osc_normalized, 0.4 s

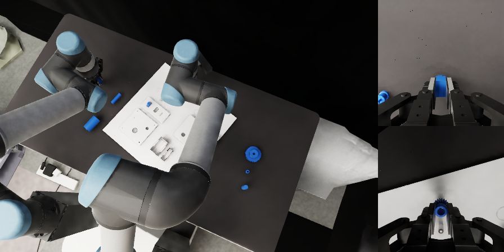R 664 -60 57, 0 0 -100, -54 -84 0, 14. L 556 286 42, 0 0 -100, 100 0 0, 12. Camera 269 -231 1130, 22 9 -97, 39 -92 0

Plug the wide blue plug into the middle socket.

[0.000, 0.000, -0.008, 0.000, 0.000, 0.000, 0.99, -0.001, -0.002, 0.021, 0.000, 0.000, 0.000, 1.00]
